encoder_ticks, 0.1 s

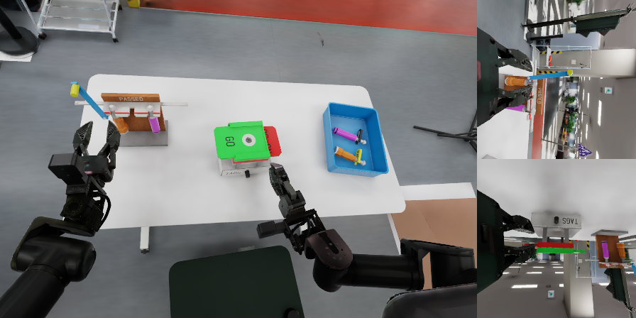R joints -17 -35 80 -108 44 65 -17, 440 -92 103, 96 15 -24, 24 7 97, 28. L joints -9 65 -42 -92 64 -26 17, 571 396 216, 99 -5 -14, -4 -100 5, 41. Camera 176 188 850, 37 -21 -91, -16 -97 16
1855,1648,2959,817,2549,2785,1850,28,1944,2789,1571,1000,2775,1755,2237,41

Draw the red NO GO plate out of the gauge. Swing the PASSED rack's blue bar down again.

1877,1671,2938,844,2543,2788,1799,30,1963,2826,1581,965,2792,1744,2246,42
